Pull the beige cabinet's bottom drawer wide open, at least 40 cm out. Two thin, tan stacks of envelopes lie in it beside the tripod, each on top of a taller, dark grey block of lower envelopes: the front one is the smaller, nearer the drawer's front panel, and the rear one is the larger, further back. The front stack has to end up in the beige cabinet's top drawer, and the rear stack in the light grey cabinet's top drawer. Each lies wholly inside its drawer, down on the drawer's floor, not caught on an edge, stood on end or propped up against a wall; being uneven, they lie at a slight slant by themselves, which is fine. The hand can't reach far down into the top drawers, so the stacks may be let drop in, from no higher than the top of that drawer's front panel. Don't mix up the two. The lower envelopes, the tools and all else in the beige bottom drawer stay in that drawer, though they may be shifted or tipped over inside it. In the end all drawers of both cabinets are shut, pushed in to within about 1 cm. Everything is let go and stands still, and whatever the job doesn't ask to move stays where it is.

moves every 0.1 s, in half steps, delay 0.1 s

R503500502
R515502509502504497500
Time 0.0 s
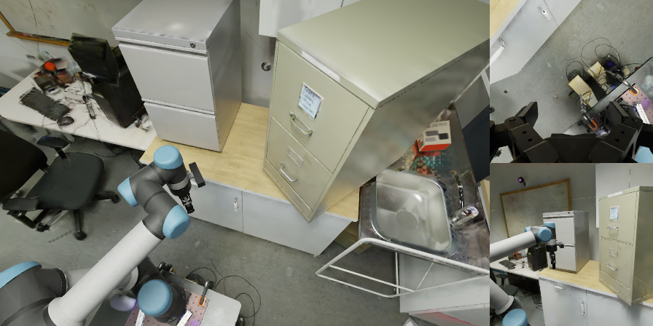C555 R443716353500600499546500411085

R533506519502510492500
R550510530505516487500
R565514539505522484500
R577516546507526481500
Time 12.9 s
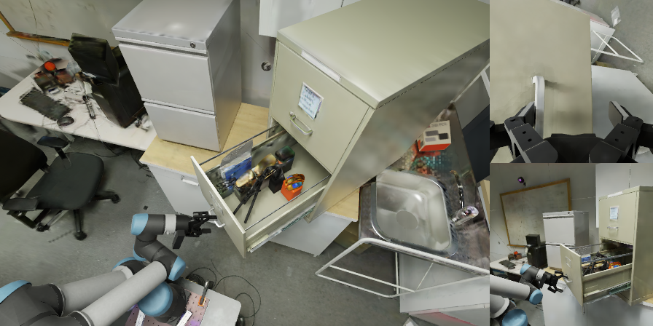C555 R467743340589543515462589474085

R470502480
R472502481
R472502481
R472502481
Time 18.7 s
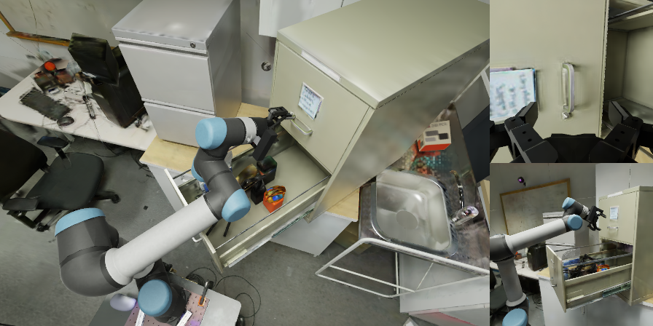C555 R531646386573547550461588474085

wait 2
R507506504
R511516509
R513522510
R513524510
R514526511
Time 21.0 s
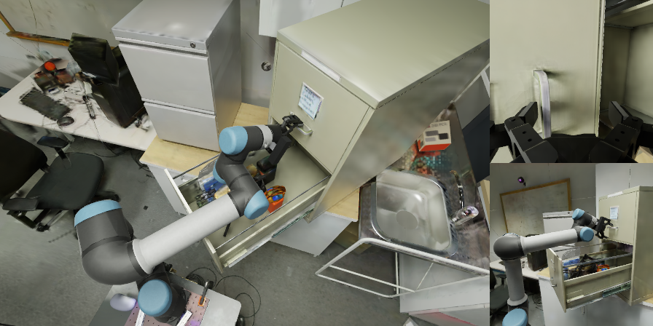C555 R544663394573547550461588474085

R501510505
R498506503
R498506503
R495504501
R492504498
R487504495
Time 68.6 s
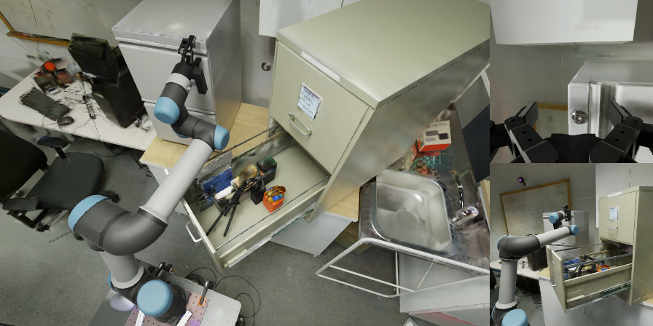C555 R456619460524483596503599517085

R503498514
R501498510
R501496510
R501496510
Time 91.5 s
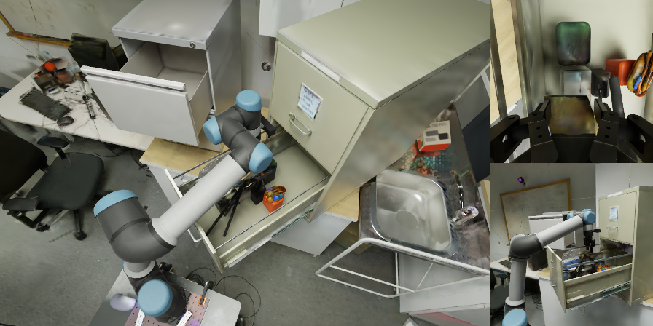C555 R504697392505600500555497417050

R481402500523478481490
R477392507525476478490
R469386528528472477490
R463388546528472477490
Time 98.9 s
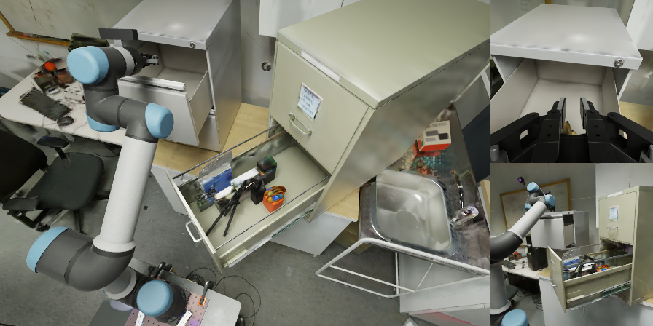C555 R421611429512543590599496488014

R488418407536502494494
R488418407536502494490
R488420407537502492495
R489428417534502494491
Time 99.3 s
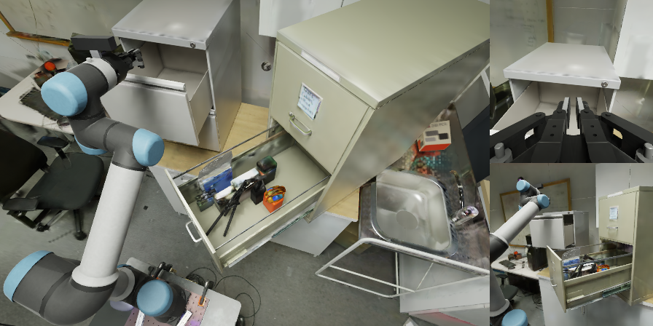C555 R419597413514520597599495486004

R489434424531502495500
R494460455518500497500
R499482478508500498500
hold
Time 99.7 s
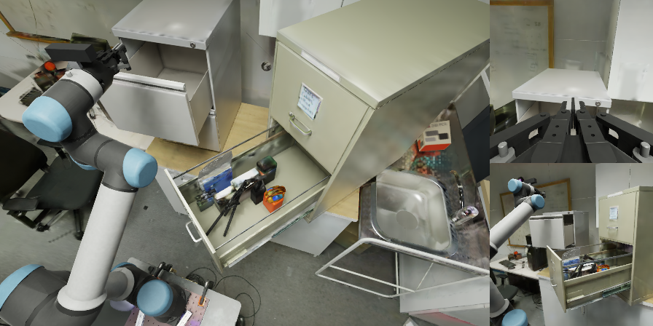C555 R417589404515507599599495485001

hold
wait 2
R503512502497502501499
R510548511493504503499
R517598519490506506499
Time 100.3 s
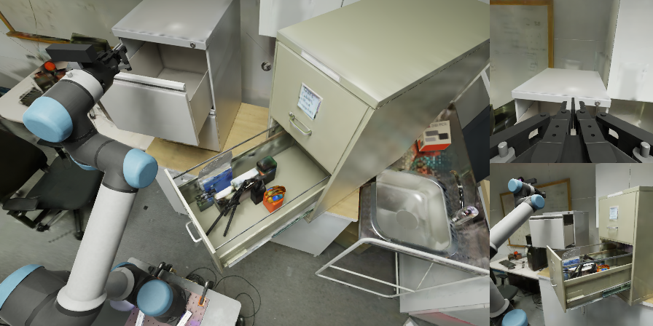C555 R418591404516508598599495484001

R522642522486508508499
R521670519483508509499
R518680513483508509499
R511674504484508507499
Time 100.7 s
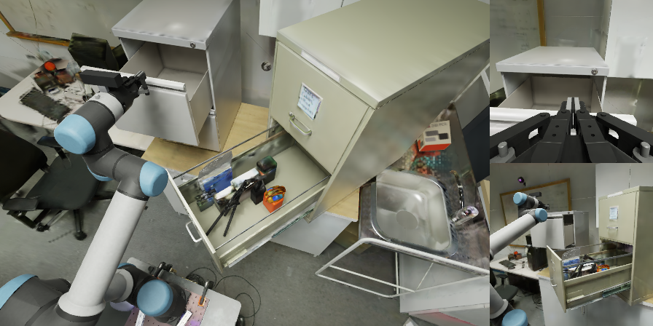C555 R423625408521521596598499479001

R505644499487508506499
R502594497491504504499
R499540497
R499508497
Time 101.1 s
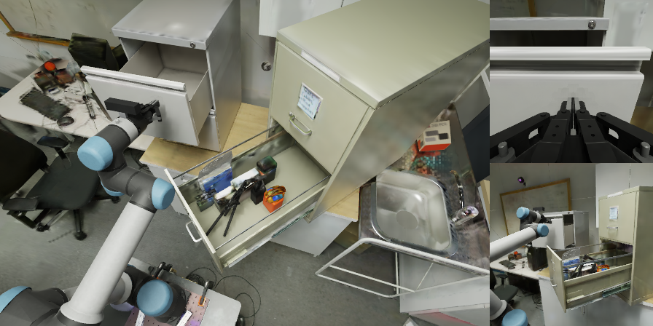C555 R424641408523527594597500476001

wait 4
R500498507
R502498513
R503500518
R504500521
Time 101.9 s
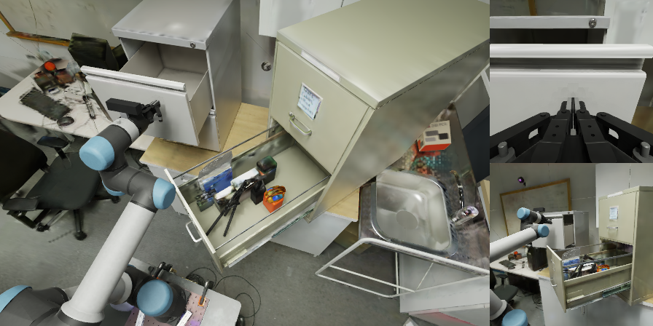C555 R424641409523526594597500476001

R503500518
R502498515
R501498510
R503498511
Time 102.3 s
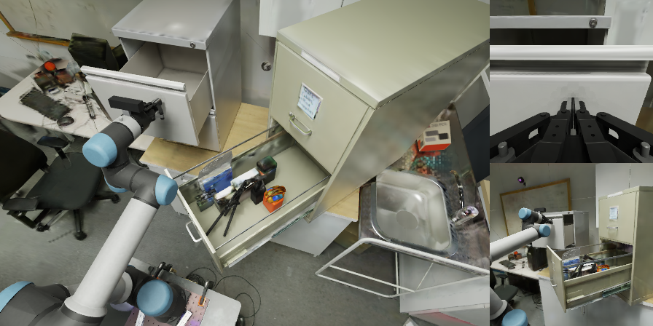C555 R425641412523526594597500476001

R501498510
R501498510
R501498510
R503498511
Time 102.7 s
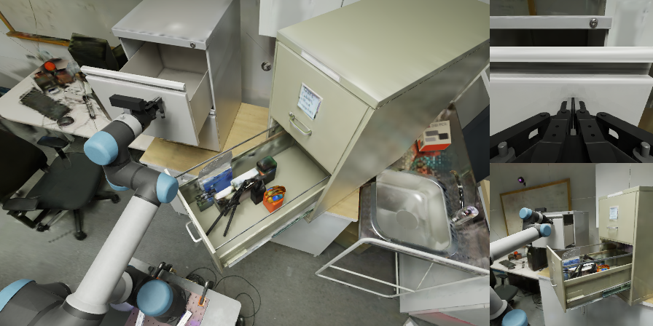C555 R425641413523526594597500476001

R502498513
R502498515
R503498518
R504498521
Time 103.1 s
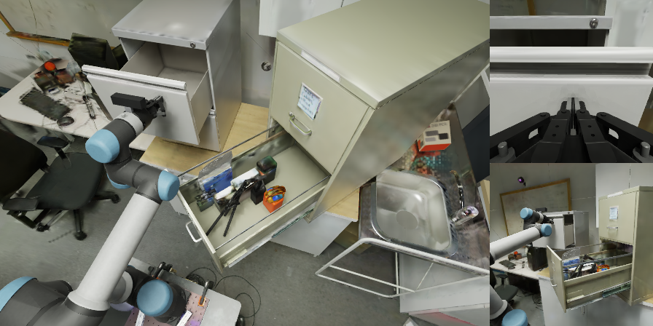C555 R425641415523526594597500476001

R505498526
R506498529
R507498532
R506498534
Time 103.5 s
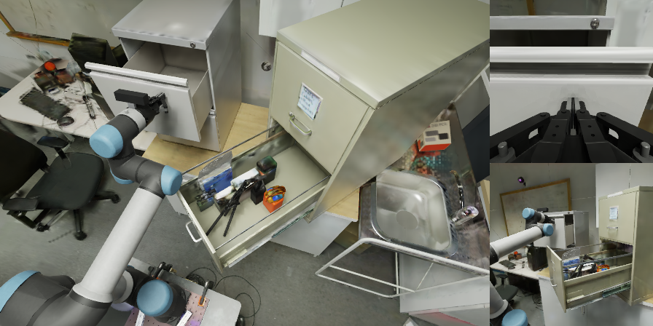C555 R427641420523526594597500476001

R506498536
R506498536
R507500535
R507500535
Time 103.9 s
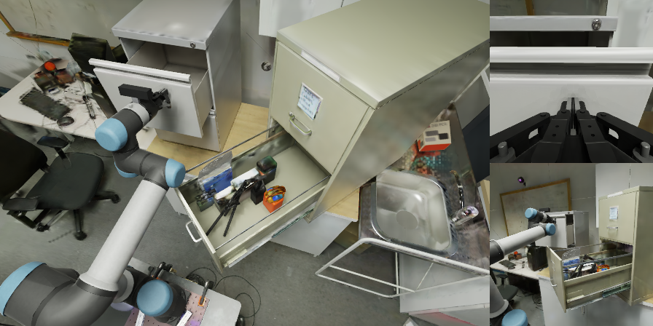C555 R428641426523526594597500476001

R507500535
R506500536
R506500536
R506500536
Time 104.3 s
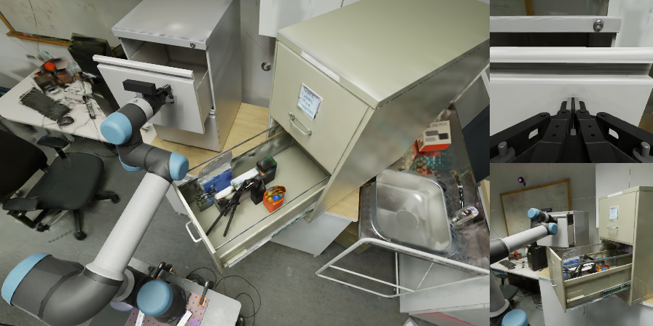C555 R430641431523526594597500476001

R507500535
R507500535
R506500536
R506500536
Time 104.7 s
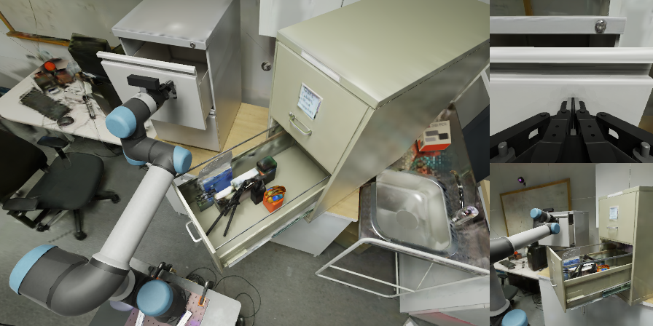C555 R431641437523526594597500476001

R506500536
R506500536
R506500536
R506500536
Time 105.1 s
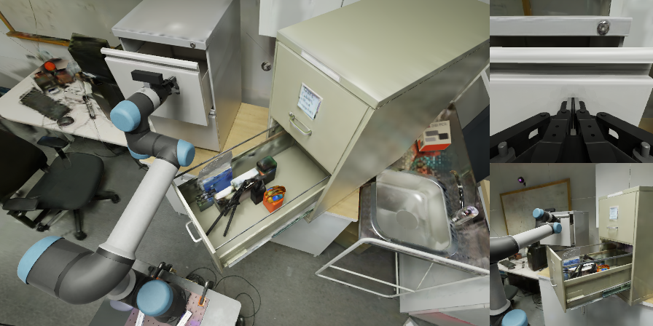C555 R433641444523526594597500476001

R506500536
R506500536
R506500536
R506502534
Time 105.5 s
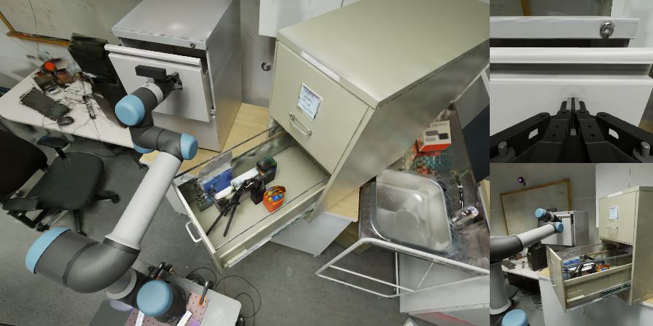C555 R434641449523526594597500476001

R506502534
R505502531
R504502525
R503502523
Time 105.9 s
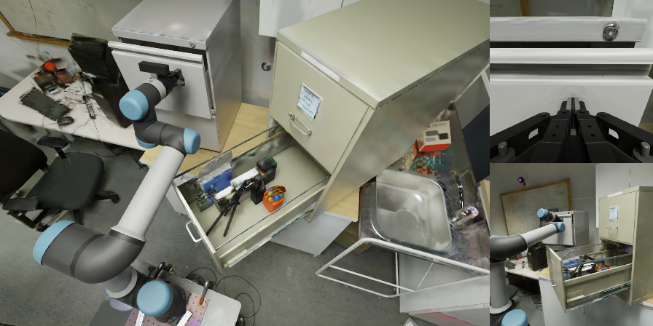C555 R435641454523526594597500476001

R503502523
R504502525
R503502523
R501504522
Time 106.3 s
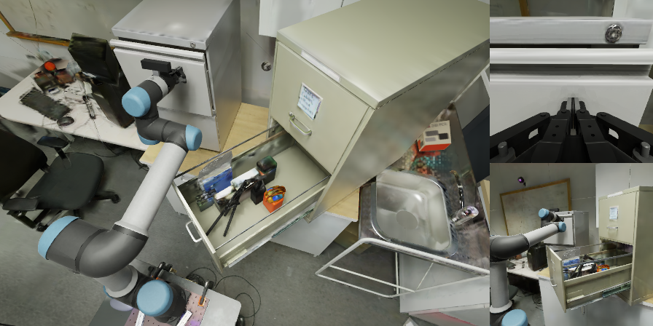C555 R436641457523526594597500476001

R502504520
R501502517
R501502517
R501504514
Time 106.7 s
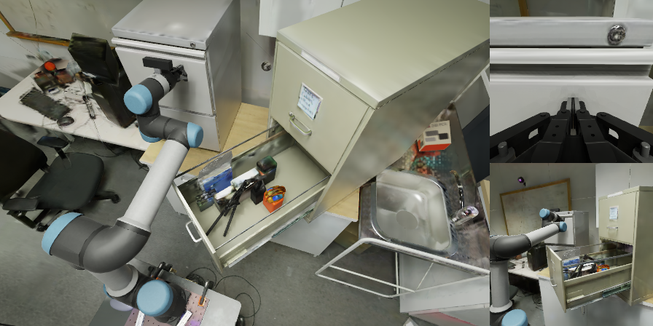C555 R437641459523526594597500476001

R501504514
R499504513
R501504514
R500504512
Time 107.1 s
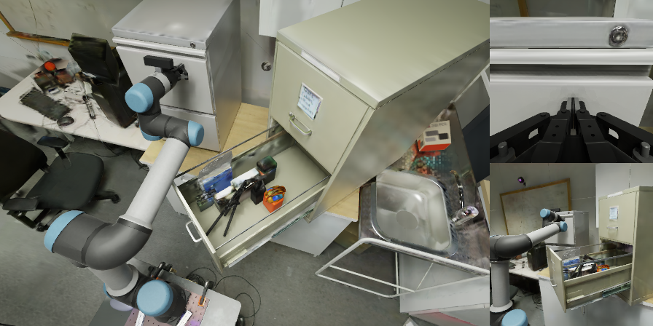C555 R437641461523526594597500476001

R500504512
R500504512
R500504512
R499504509
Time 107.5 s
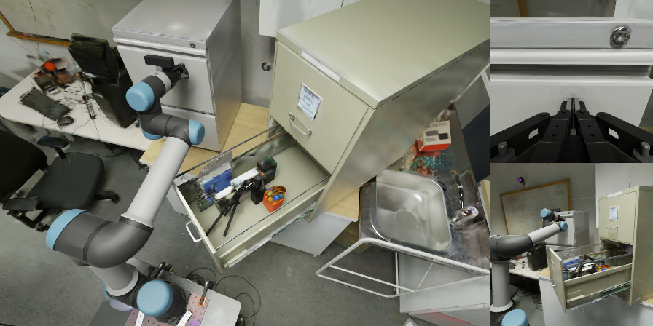C555 R437641462523526594597500476001

R499504509
R498504511
R500504512
R500504512
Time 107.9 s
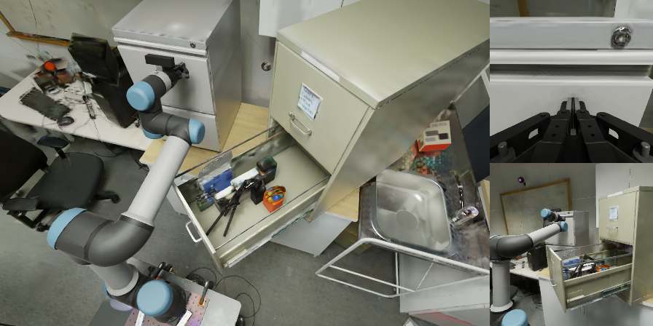C555 R438641463523526594597500476001

R500504512
R500504512
R499504509
R499504506
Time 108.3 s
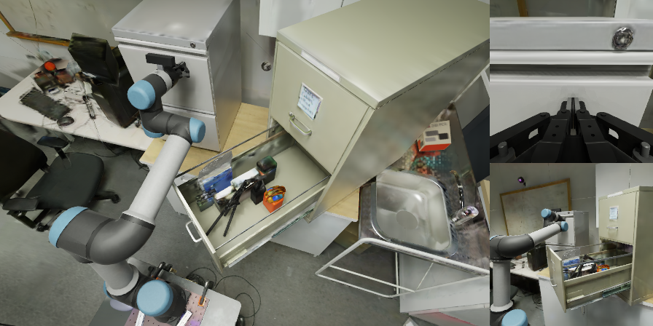C555 R438641464523526594597500476001

R499504506
R499504506
R499504506
R498504503
R498504503
R498504503
R498504503
R498504503
R498504503
R495504492499502502499
R482510464496508507499
R463520417489516514499
R446530368484526519499
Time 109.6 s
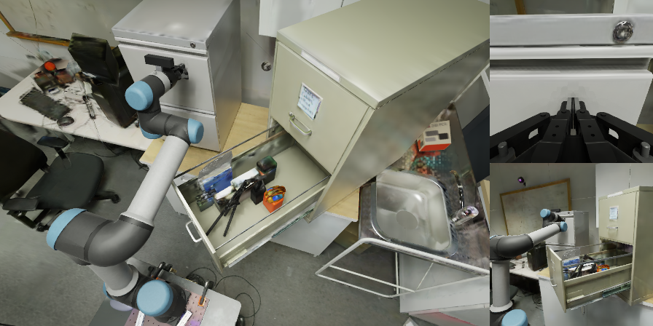C555 R435643459526530592596503472001

R440542323482532522499
R442560284481540521499
R448576250480542518499
R460592232481546512499
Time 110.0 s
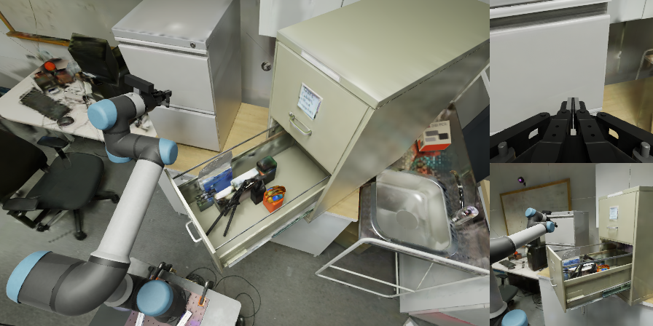C555 R424654422541546579586510449001

R475602225484546507499
R491608234487544499499
R504608251490540494499
R515600283493534491499
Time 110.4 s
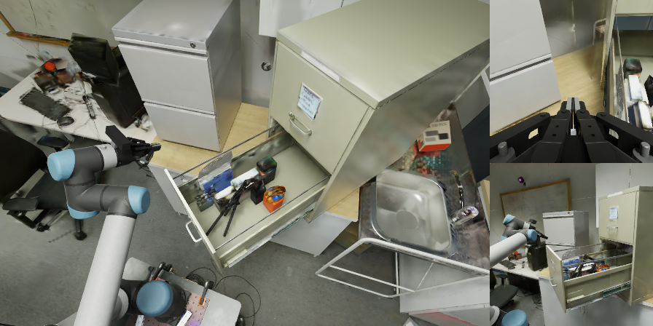C555 R422674373560553559568505427001

R519586323496528491499
R517566370499520490499
R512540421500512493499
R506516466502506497499
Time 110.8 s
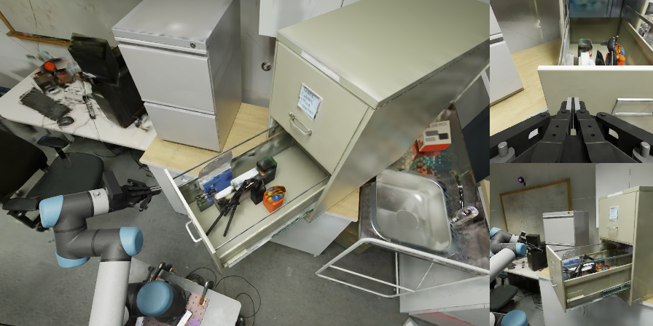C555 R425687347571550549557500418001

R502504489
hold
hold
hold
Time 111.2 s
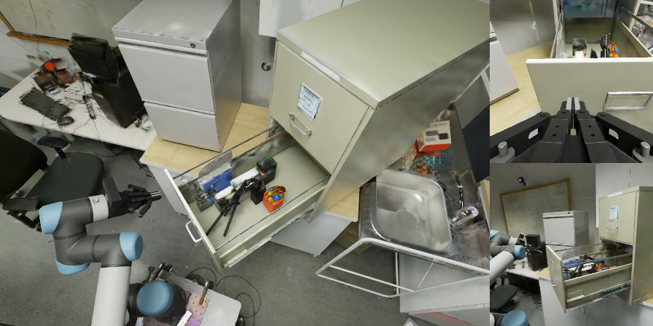C555 R425688346572550549556500417001

hold
R510500506
R520500514
R528500519
R528500519
R525502517
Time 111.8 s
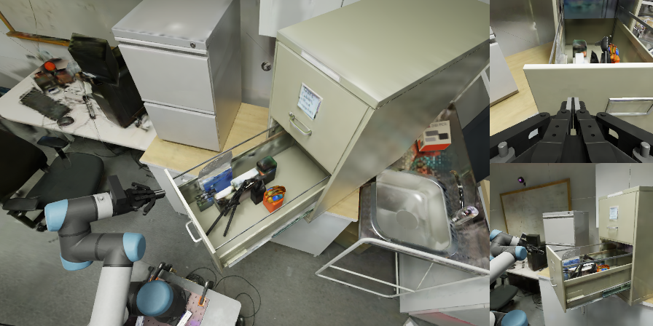C555 R429688349572550549556501417001

R521502515
R520502514
R516502512
R511502509
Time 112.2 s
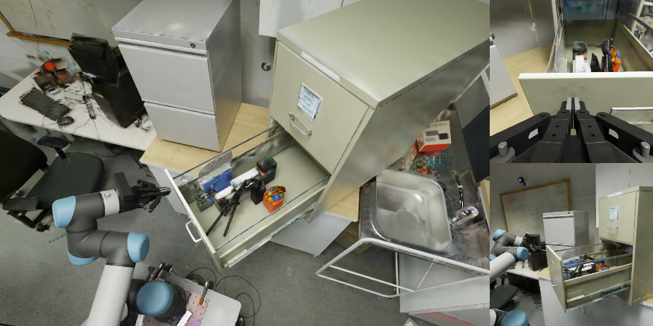C555 R432688351572549549556501417001

R508502507
R510502506
R510502506
R510502506
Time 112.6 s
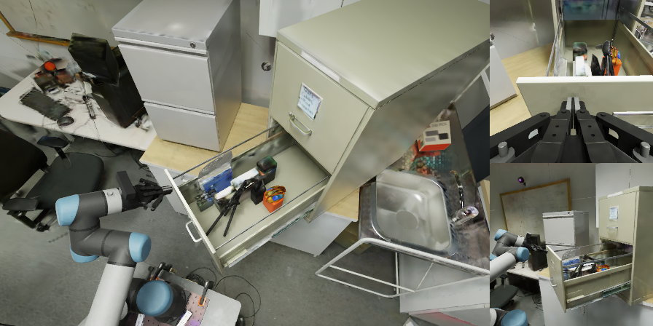C555 R434688352572550549556501417001

R508500507
R508500507
R509500508
R511500509
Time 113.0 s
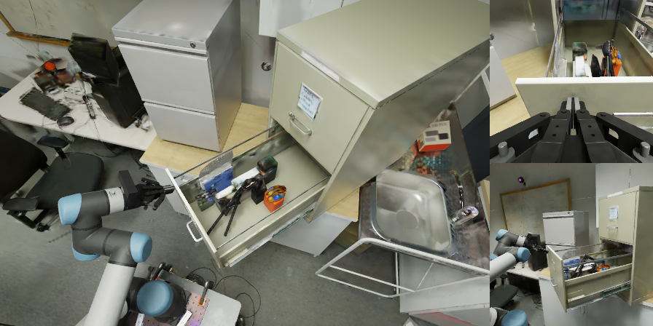C555 R435688352572550549556501417001

R514500511
R516500512
R523500516
R526500518
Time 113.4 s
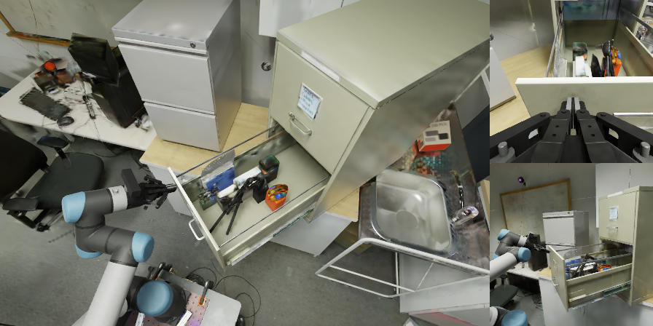C555 R438688355572550549556501417001

R530500520
R528500519
R530500520
R530500520
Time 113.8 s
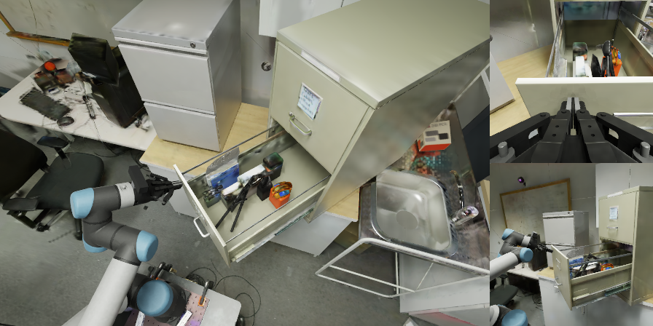C555 R442688357572550549556501417001

R532500521
R530500520
R530500520
R530500520
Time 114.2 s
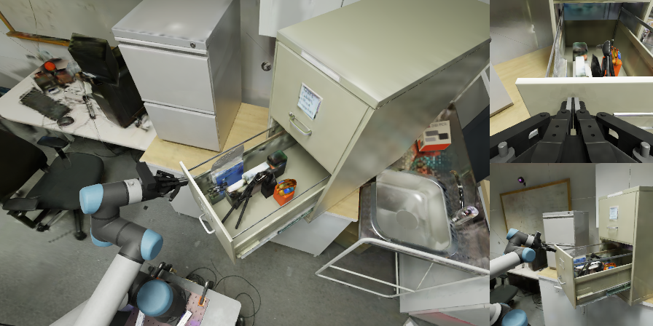C555 R447688361572549549556501417001

R532500521
R532500521
R532500521
R530500520
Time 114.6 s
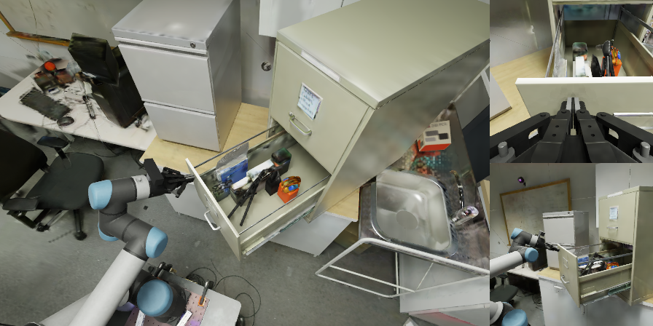C555 R452688364572549549556501417001

R530500520
R530500520
R532500521
R532500521
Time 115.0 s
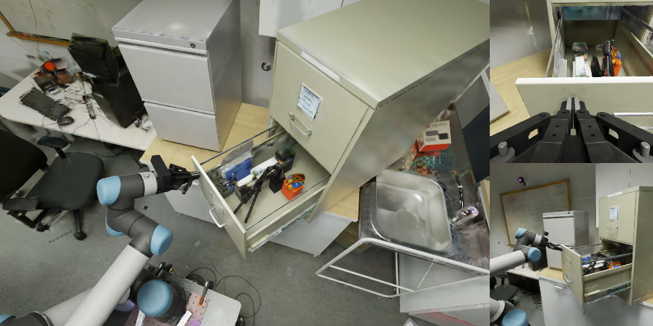C555 R457688367572549549556501417001

R532500521
R530500520
R530500520
R532500521
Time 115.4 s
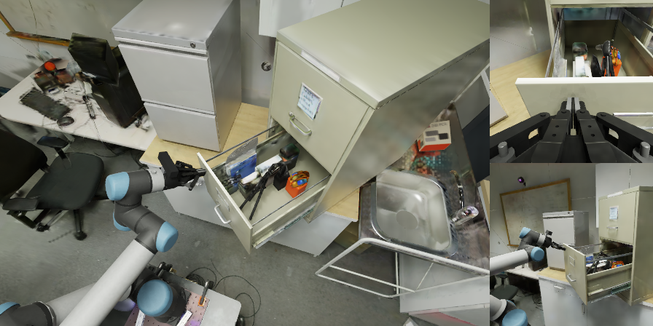C555 R462688371572550549556501417001

R532500521
R532500521
R530500520
R532500521
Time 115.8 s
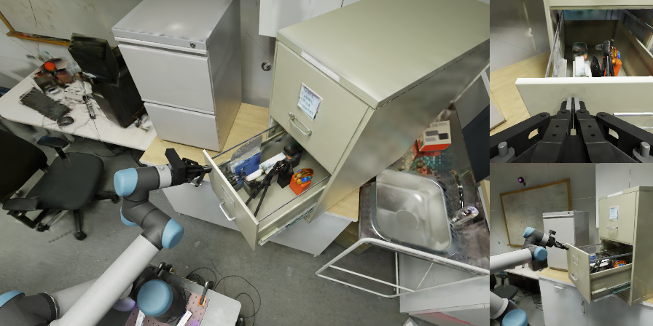C555 R467688374572550549556501417001

R532500521
R532500521
R530500520
R530500520
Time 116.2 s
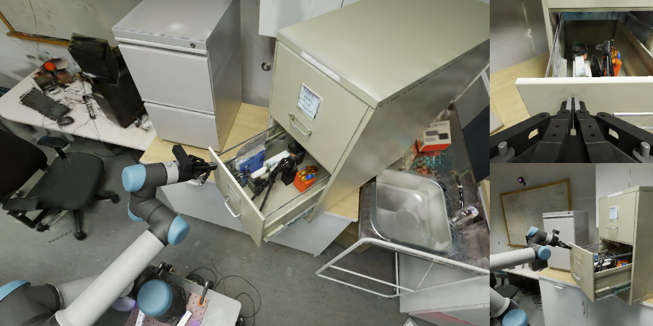C555 R472688378572550549556501417001

R532500521
R532500521
R532500521
R530500520
